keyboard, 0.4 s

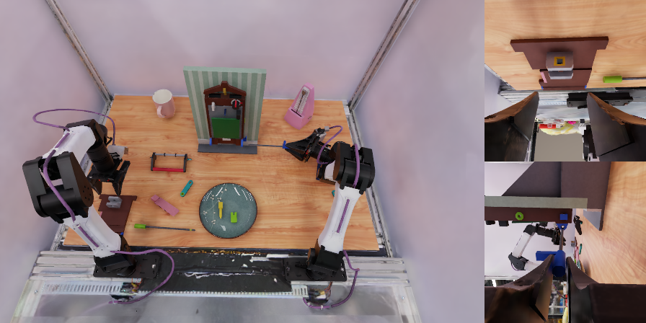R 203 830 557, -86 -1 52, -1 100 1, 15. L -442 831 362, -1 98 -21, 100 -1 -9, 63. Camera 917, 2 86 50, 100 -2 0

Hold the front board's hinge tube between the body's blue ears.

R> x15 L> a4 f8 s2 k1 q1
